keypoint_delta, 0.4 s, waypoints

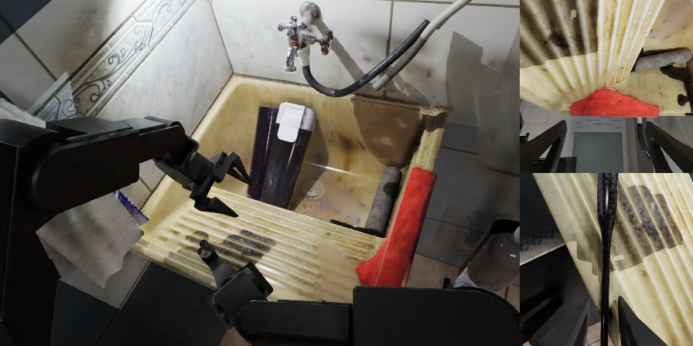R -193 697 218, -25 91 32, 78 0 62, 27. L -183 639 401, 62 75 -25, 38 -1 93, 79. Camera 986, -18 80 57, 98 21 0

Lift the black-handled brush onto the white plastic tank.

R500496501521501517478501483 L500500500502500504498500496
